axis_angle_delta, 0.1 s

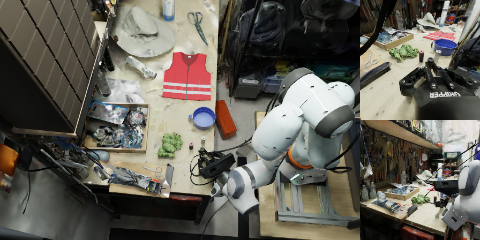R 420 12 35, 54 -75 -37, -81 -58 0, 19. Camera 475 493 1265, 4 -46 -89, -100 -9 0

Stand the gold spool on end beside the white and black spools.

position: -0.1 -0.1 0.2; rotation: 0.27 -0.08 0.96 0.1; gripper: 0.0
